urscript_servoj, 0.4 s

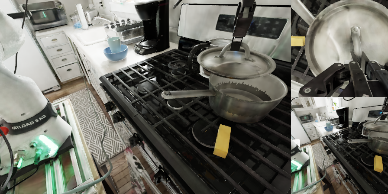R joints -26 12 0 -107 1 120 34, 551 -270 231, 2 1 -100, 87 49 2, 12. Camera 147 -471 385, 37 69 -62, 83 -55 -11
servoj([-0.4567, 0.2049, -0.0066, -1.8706, 0.0221, 2.0970, 0.5914])
rq_move(220)

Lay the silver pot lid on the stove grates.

servoj([-0.4558, 0.1756, -0.0060, -1.8755, -0.0068, 2.0588, 0.5999])
rq_move(254)
